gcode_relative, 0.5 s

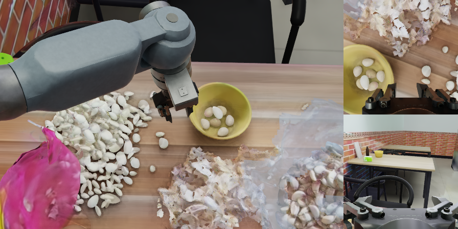R 423 -323 310, 93 28 -24, 29 -96 2, 103. L 546 92 96, 5 -8 -100, -44 89 -9, 37. Camera 105 50 945, 46 6 -88, 13 -99 0

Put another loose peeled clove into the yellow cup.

T2 G91 G1 X-23.5 Y31.6 Z-33.9 A1.2 B0.3 C-4.8 S37.8
